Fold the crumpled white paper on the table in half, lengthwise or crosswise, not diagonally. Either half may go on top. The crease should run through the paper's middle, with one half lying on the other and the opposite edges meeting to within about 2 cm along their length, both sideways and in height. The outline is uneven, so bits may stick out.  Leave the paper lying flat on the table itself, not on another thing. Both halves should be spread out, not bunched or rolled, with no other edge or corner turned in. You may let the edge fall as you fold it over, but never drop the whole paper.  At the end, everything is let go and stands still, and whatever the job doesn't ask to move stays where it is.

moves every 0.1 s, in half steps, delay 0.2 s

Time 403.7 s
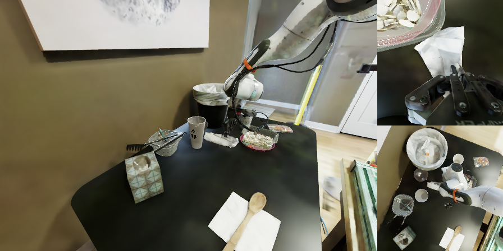C528 R553614428474595483434470431008e610474361

hold
hold
R498504501
R499504502
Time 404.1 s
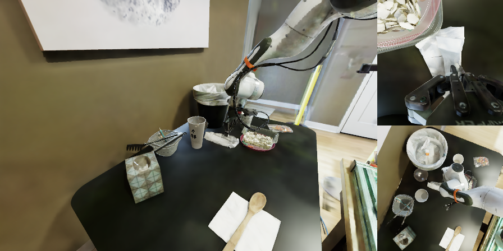C528 R553613428474595483434470431008e610473361

R499504502
R499504502
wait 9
R497500503
R497500503
hold
hold
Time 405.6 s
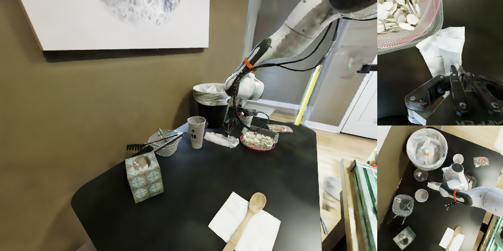C528 R553614428474595483434470431008e610473361

hold
hold
hold
R500500500500500500528
R500498500500500500528
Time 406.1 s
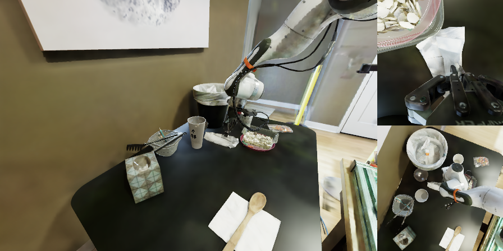C528 R553614428474595483434470431008e610473361

R500498500500500500526
R500500500500500500517
R499500498500500500509
hold
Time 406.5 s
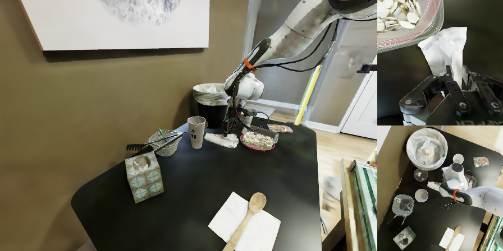C528 R553614428474595483434470431035e610473361

hold
hold
hold
hold
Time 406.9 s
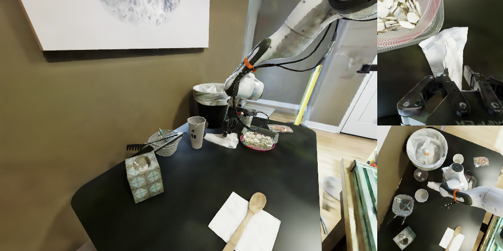C528 R553614428474595483434470431036e610473361

hold
hold
R503470497
R505440496
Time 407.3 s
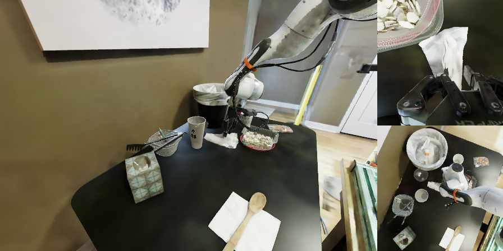C528 R553614428474595483434470431036e610473361

R509396489
R515358479
R523348466
R533354457
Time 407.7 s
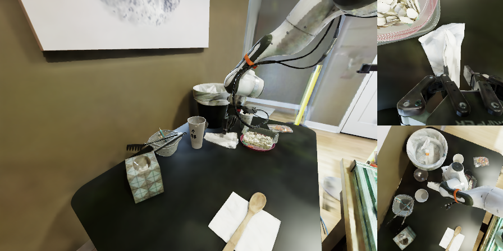C528 R551608429473595484434470431036e611470359

R538400460498498494500
R537444464498498492500
R535478471498498492500
R531496476498498492500
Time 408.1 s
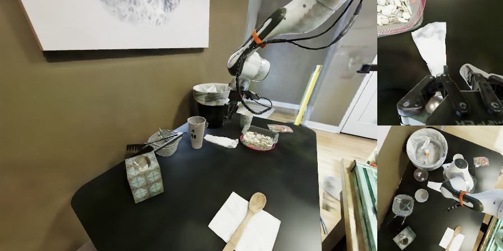C528 R551589427471594484435469431036e615460351

R528500483498498492500
R525496486498498494500
R520492490
R512488492
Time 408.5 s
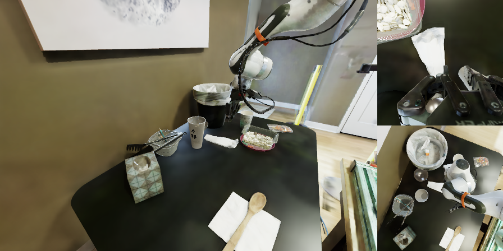C528 R553589425473595483435469431036e615458350

R507490494
R503494497
hold
hold
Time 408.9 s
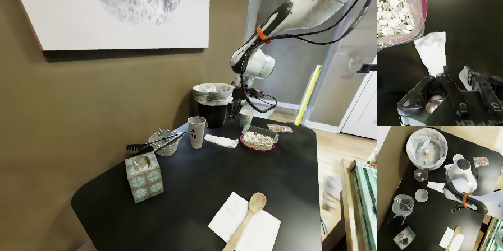C528 R555587424474595483434470431036e616457349

R499504502
R499504502
R497502503
R497502503
R497502503
R497502503
R497502503
R497502503
R497502503
R497502503
R497502503
R497502503
R497502503
R497502503
R497502503
R497502503
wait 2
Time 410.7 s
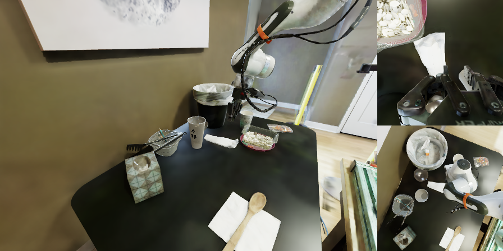C528 R556587424474595483434470431036e616457348

hold
hold
hold
hold
